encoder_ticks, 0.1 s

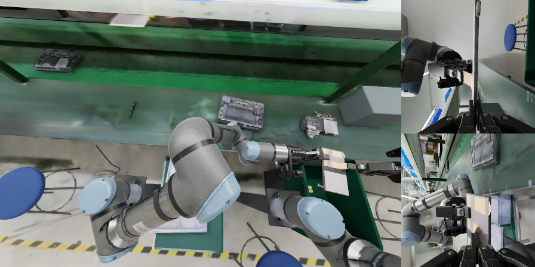R joints -141 -92 -118 -123 133 -72, 181 -531 224, 12 93 -33, -4 -33 -94, 3. L joints -147 -146 -86 51 57 90, 212 -458 203, 0 -100 -1, 0 1 -100, 6. Camera 59 36 752, 35 2 -93, 9 -100 1
441,998,710,643,3560,1234,3,374,391,1074,2628,2702,3072,6

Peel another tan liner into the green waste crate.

454,1029,714,614,3571,1242,0,374,391,1074,2628,2702,3072,0
